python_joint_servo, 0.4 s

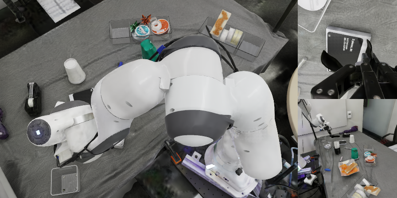R joints 53 25 -9 -118 -32 142 82, 475 381 133, 32 -22 -92, 25 96 -14, 6. Camera 14 371 1055, 35 -29 -89, -65 -76 -1
arm.servo_j([0.922, 0.438, -0.151, -2.055, -0.566, 2.481, 1.430])
arm.gripper.move(0.006)

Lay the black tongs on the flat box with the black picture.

arm.servo_j([1.004, 0.579, -0.299, -1.968, -0.666, 2.507, 1.848])
arm.gripper.move(0.000)
